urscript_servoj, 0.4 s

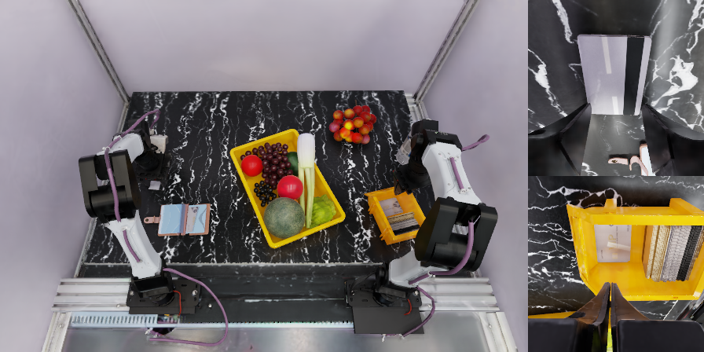R joints -13 88 69 -65 13 62, 265 -372 122, 6 -24 -97, -97 -25 0, 0. L joints 11 114 75 -42 1 16, 355 388 16, 17 2 -98, -8 -100 -3, 53. Camera -172 14 963, 50 1 -86, 0 -100 -1
servoj([-0.2222, 1.5381, 1.2117, -1.1402, 0.2195, 1.0874]) # right
rq_move(255) # right
servoj([0.1967, 1.9810, 1.3091, -0.7273, 0.0191, 0.2850]) # left
rq_move(102) # left

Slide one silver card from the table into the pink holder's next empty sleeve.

servoj([0.1957, 1.9870, 1.3202, -0.7356, 0.0146, 0.2845]) # left
rq_move(110) # left
